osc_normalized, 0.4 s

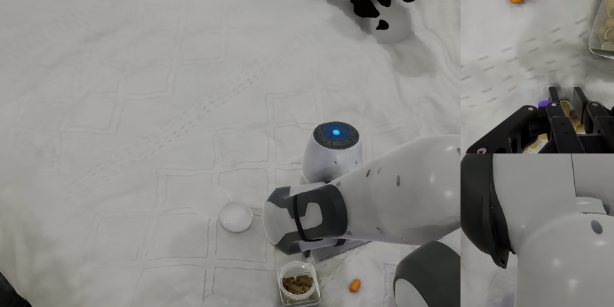R 592 -207 23, -2 1 -100, 25 97 0, 20. Camera 268 243 1011, 49 -37 -79, -61 -80 0

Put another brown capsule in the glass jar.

[0.055, -0.014, -0.005, 0.000, 0.000, 0.000, 0.52]
